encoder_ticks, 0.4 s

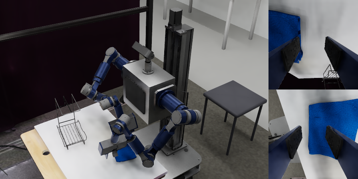R joints -33 117 29 -73 54 107 8, 262 108 72, -14 21 -97, 96 -21 -18, 45. L joints -113 -105 128 -121 -28 132 -147, 392 119 54, -4 -37 -93, 99 -11 0, 46. Torso joints 277. Base. Head 0 48. Camera 983 1292 1402, -45 -69 -56, -84 54 0
1675,3381,2380,1214,2663,3262,2135,45,764,852,3506,667,1728,3546,379,46,277,0,0,2048,2048,2594

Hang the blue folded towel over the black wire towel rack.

1676,3330,2363,1134,2649,3269,2163,46,786,852,3509,617,1696,3581,389,46,277,0,0,2048,2048,2592
